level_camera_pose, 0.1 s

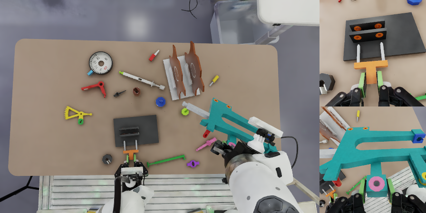R 247 657 -68, 17 96 21, 89 -6 -46, 37. L -61 989 -141, -7 70 72, 100 0 9, 18. Camera 1020, 6 99 8, 100 -6 0
R562664233517596521589494454037 L485747215493570572600500509018

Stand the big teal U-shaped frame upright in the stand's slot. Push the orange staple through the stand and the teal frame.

R554660231514598513592493460000 L485747215493570572600500509000
